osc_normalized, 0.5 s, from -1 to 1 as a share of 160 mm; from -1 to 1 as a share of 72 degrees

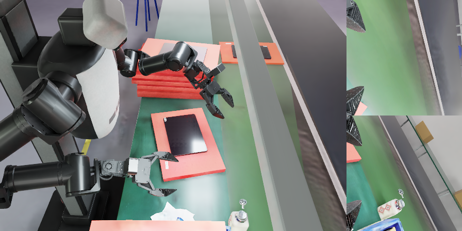R 329 -174 189, 93 16 -33, -2 -88 -48, 92. L 539 183 166, 67 -44 -60, -51 -86 5, 92. Camera 341 -747 1013, -4 73 -68, 100 6 0

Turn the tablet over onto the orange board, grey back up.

[-0.366, 0.092, -0.086, 0.121, 0.029, 0.018, -1.00, -0.078, -0.074, -0.081, 0.014, 0.065, -0.080, -1.00]
